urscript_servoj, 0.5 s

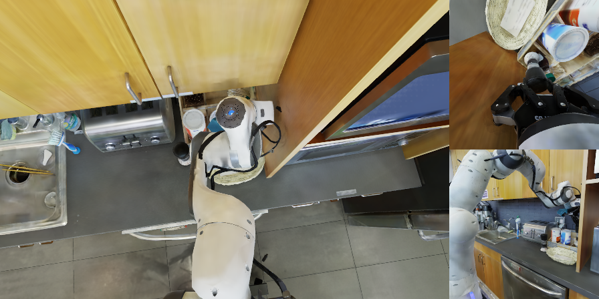R joints -4 28 -14 -97 -11 144 46, 722 -233 231, 28 -29 -91, 81 59 6, 54. Camera 395 -77 1164, 23 -5 -97, -17 -99 1
servoj([-0.0618, 0.4835, -0.2395, -1.6906, -0.1837, 2.5176, 0.8108])
rq_move(95)

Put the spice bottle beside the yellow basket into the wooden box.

servoj([-0.0631, 0.5164, -0.2393, -1.6770, -0.1816, 2.5374, 0.8170])
rq_move(211)
